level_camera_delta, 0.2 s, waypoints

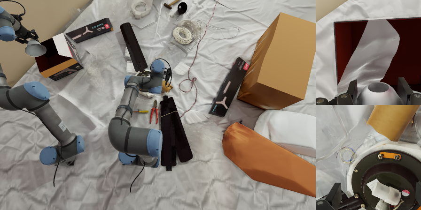R -21 1132 583, -6 96 29, -23 26 -94, 88. L -894 1005 788, -3 100 9, 89 -1 45, 51. Camera 1318, 0 95 30, 100 0 0

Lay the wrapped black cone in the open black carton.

R511507497496508501501 L500500500500500500481
